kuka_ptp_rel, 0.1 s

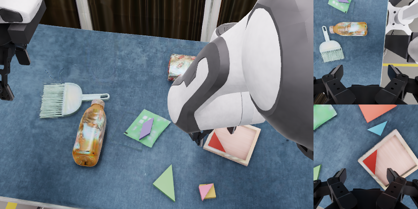R joints 20 7 -5 -152 -1 158 -62, 406 -143 62, -1 -2 -100, 55 -84 1, 78. L joints 1 -40 0 -154 -1 112 44, 321 254 296, -4 -2 -100, -100 -5 4, 85. Camera -90 -79 820, 60 10 -80, 16 -99 0

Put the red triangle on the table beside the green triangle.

R: PTP_REL {A1 -0.96, A2 1.28, A3 -0.02, A4 1.21, A5 0.02, A6 0.05, A7 -2.30}
R: GRIP(77.4)
